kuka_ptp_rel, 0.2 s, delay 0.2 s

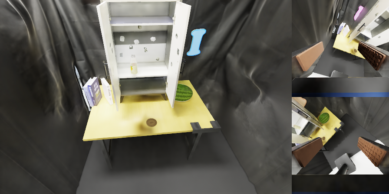R joints 99 -41 -148 -55 -145 -81, 246 -510 754, 57 -4 -82, -53 -78 -33, 75. L joints -93 -67 -144 102 -130 147, 320 526 747, 77 1 -64, 31 -88 36, 75. Torso joints 357. Base. Camera 20 1 1009, 77 0 -64, 0 -100 0

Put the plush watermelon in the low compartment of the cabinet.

R: PTP_REL {A1 0.00, A2 -4.24, A3 -2.64, A4 -1.95, A5 -0.96, A6 -2.41}
L: PTP_REL {A1 -1.74, A2 -6.01, A3 -2.22, A4 4.01, A5 -0.70, A6 5.47}
